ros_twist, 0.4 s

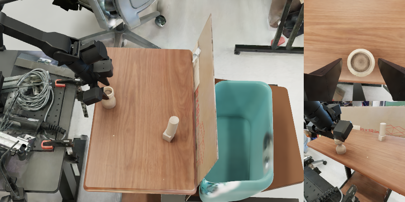R 389 41 76, 49 6 -87, 10 -99 -1, 55. Camera 610 -819 1195, -5 59 -80, 100 8 0

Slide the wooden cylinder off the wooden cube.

twist: {linear: {x: -0.019, y: -0.003, z: 0.043}, angular: {x: 0.00, y: 0.00, z: 0.00}}
gripper: {position: 0.056}
